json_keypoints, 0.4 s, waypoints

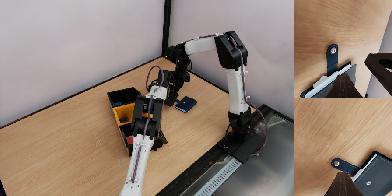R 373 -309 58, 4 3 -100, -78 -62 -6, 0. L 351 -270 42, 13 -74 -66, 16 -64 75, 0. Camera -245 431 796, 58 -50 -64, -65 -76 0
{"right": {"points": [368.0, -313.7, 178.1, 381.0, -303.3, 58.8, 365.4, -315.7, 57.7]}, "left": {"points": [334.6, -181.5, 121.4, 352.3, -276.7, 49.9, 349.1, -263.9, 34.9]}}

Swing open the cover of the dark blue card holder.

{"right": {"points": [367.9, -328.4, 166.5, 372.4, -317.3, 46.7, 352.7, -320.8, 47.3]}, "left": {"points": [341.2, -179.9, 131.8, 359.8, -277.2, 63.3, 357.1, -264.6, 47.7]}}
